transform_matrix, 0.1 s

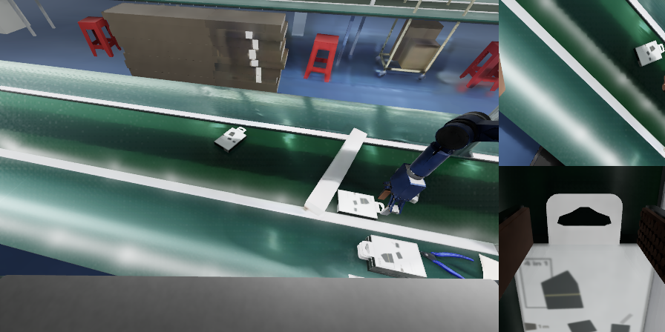R 381 -479 36, 0 -1 -100, -97 22 0, 55. L 282 482 678, 56 0 -83, 46 -83 31, 75. Base. Camera 23 -1 684, 64 0 -77, 1 -100 0
right matrix: -0.223 -0.975 -0.004 0.381 -0.975 0.223 -0.005 -0.479 0.006 0.003 -1.000 0.036; gripper: 0.055
left matrix: 0.687 0.465 0.558 0.282 0.560 -0.829 0.001 0.482 0.463 0.312 -0.830 0.678; gripper: 0.075
base: 0.000 0.000 0.000

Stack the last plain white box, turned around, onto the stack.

right matrix: -0.223 -0.975 -0.004 0.381 -0.975 0.223 -0.005 -0.479 0.006 0.003 -1.000 0.026; gripper: 0.057
left matrix: 0.687 0.464 0.559 0.282 0.559 -0.829 0.001 0.481 0.464 0.311 -0.829 0.678
